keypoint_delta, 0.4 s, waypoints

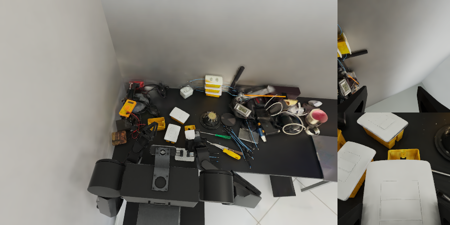R 153 1103 508, -14 64 76, 99 4 14, 79. L -69 1008 559, 58 -41 70, -14 -90 -42, 56. Camera 1221, 1 85 53, 100 -1 0

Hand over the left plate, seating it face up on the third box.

R501514508522506502496497496 L500499501501497495502505500
